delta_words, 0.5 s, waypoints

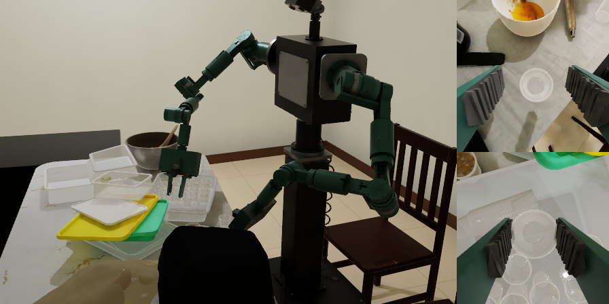R -203 798 1734, -15 90 -41, -94 0 33, 41. L 22 812 1430, -45 83 32, 58 0 81, 62. Camera 888, 0 34 94, 100 0 0

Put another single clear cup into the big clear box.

R down 26 away 2 tipaway 0 close 1 L right 1 down 20 away 1 tipaway 0 close 1
